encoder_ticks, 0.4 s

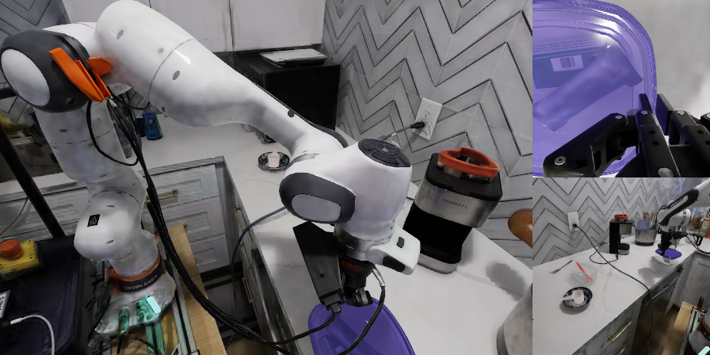R joints -15 -1 -28 -126 1 126 -29, 387 -355 77, -2 1 -100, 26 96 0, 13. Camera 120 -563 592, 35 74 -57, 90 -44 -2
1883,2041,1726,611,2063,3482,1717,13

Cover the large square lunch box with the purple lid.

1884,2038,1727,608,2065,3490,1715,0
